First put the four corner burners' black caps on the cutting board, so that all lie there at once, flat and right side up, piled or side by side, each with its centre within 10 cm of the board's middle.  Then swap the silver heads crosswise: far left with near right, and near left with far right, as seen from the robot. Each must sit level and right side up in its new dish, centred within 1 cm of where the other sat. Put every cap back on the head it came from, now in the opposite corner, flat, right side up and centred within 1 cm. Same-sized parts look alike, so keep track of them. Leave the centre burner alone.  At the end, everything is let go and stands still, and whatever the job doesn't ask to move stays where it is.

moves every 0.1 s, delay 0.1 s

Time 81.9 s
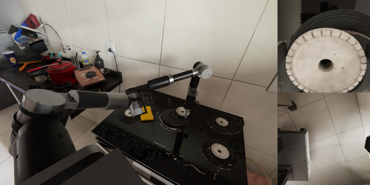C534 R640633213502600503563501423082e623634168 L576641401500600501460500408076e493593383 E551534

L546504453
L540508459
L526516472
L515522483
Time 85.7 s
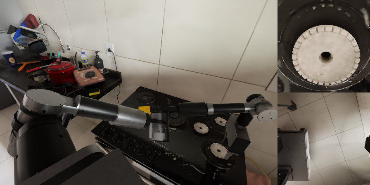C534 R640633213502600503563501423082e623634168 L604649344500600500460501408082e518596353 E551534

L499509500e498498504
L500508500e499496505
L500504501500500501482
L500501501500500500482
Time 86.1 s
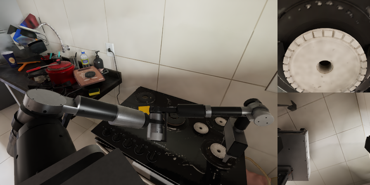C534 R640633213502600503563501423082e623634168 L603653343500600500460500408079e517597354 E551534

L500499500500500500489
L500499500500500500489
L500499500500500500489
hold
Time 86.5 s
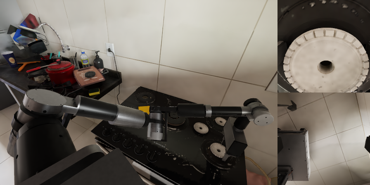C534 R640633213502600503563501423082e623634168 L603653344500600501460500408076e517597354 E551534

hold
L500496500
L500491500
L499482502
L498475503
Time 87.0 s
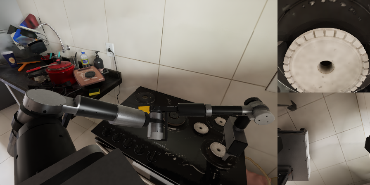C534 R640633213502600503563501423082e623634168 L603651344499600501460500408076e517596355 E551534

L490475514
L482479525
L472488539
L466494548
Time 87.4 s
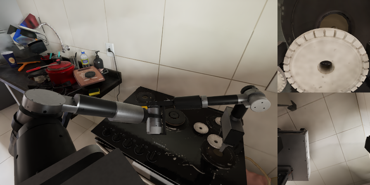C534 R640633213502600503563501423082e623634168 L598642351500600500460500408076e514594361 E551534

L461498554
L460500555
L460501555
L459500554
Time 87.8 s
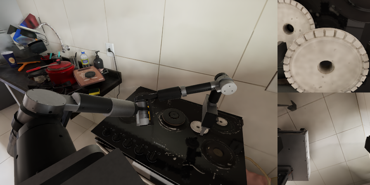C534 R640633213502600503563501423082e623634168 L582640373500600501460501408076e500598375 E551534

L459499554
L459500554
L459500555
L459500554
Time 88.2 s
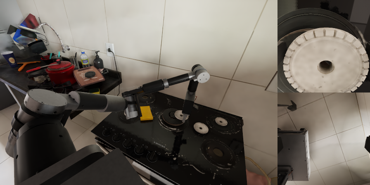C534 R640633213502600503563501423082e623634168 L565640396500600501460500409076e484598387 E551534

L459500554
L459500554
L459499554
L459499554
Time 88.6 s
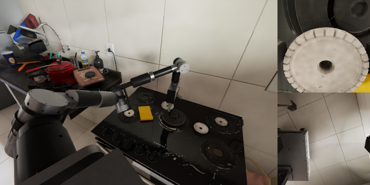C534 R640633213502600503563501423082e623634168 L549640418500600501459501409076e469596395 E551534

L459500554
L459499553
L459499553
L460500553
